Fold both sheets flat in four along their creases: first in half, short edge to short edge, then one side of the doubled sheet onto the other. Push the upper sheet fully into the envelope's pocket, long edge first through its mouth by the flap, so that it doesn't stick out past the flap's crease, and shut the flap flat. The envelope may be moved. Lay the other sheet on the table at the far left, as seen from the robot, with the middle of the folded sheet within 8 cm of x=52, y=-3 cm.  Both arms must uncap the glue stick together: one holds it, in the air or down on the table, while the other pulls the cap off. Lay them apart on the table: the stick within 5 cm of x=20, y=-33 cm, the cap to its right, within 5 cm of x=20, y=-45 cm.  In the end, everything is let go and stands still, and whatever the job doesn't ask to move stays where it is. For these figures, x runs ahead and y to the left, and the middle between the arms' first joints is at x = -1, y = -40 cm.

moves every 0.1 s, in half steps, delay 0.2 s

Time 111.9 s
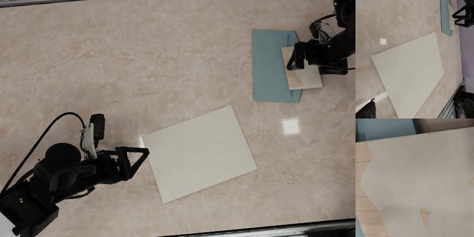C576 R582688332477597502597523495095 L472666269571557541564423497093

R484492502
R490492503
R492492503
R494492503
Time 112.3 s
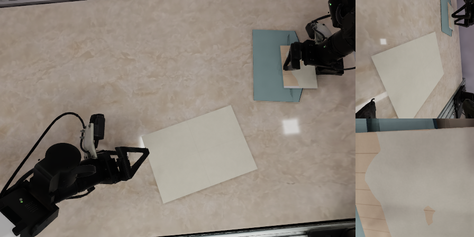C576 R581688331477597502597523495095 L472666269571557541564423497093

R494492503
R494492503
R494492503
R496494502
R498494500
R502494498
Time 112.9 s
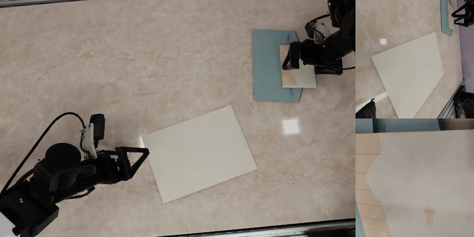C576 R579688332476597503597524495095 L472666269571557541564423497093

R502494498
R502494498
R502496498
R502494498
R502496500
R502496500
hold
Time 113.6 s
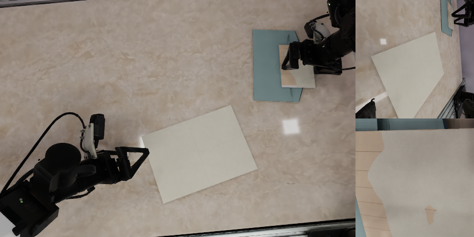C576 R579688332476597503597524495095 L472666269571557541564423497093

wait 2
R501500506
R499502514
R490502517
R484502521
R478510518
R481520508492500499500
